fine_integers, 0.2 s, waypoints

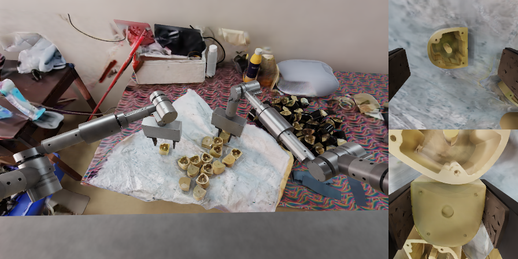R 598 -167 26, 0 0 -100, -53 -85 0, 47. L 529 119 79, 4 5 -100, -16 -99 -6, 78. Base. Camera 87 -3 798, 59 -1 -81, -2 -100 0
59753,-16744,2564,-30165,8719,62,4673,52862,11923,7884,-30789,2419,-484,7777,0,0,0

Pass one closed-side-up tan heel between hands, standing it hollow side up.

59738,-16750,2583,-30156,8749,68,187,52852,11852,8495,-31786,3549,-647,7800,0,1,0
